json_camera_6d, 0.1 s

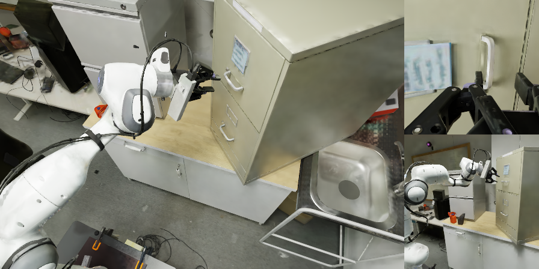R 38 -165 754, 82 -10 56, -38 65 66, 45. Camera 1099, -1 -56 -83
{"arm": {"position": [0.038, -0.165, 0.754], "rotation": [0.432, 0.752, -0.497, -0.375, 0.651, 0.659], "gripper": 0.045}}

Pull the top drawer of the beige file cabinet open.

{"arm": {"position": [0.067, -0.172, 0.775], "rotation": [0.418, 0.752, -0.510, -0.379, 0.655, 0.654], "gripper": 0.045}}
